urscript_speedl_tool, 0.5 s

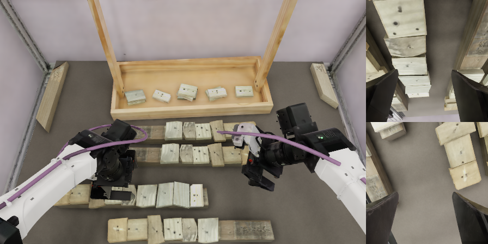R 187 715 275, -54 82 17, 31 2 95, 80. L -152 774 259, -2 100 6, 4 -6 100, 82. Camera 875, -1 86 51, 100 1 0

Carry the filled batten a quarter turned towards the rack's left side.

speedl(in_tool([-0.052, 0.068, -0.063, -0.28, 0.09, 0.36]), a=5) # right
rq_move(22) # right
speedl(in_tool([-0.001, 0.002, 0.000, -0.01, 0.00, 0.00]), a=5) # left
rq_move(17) # left
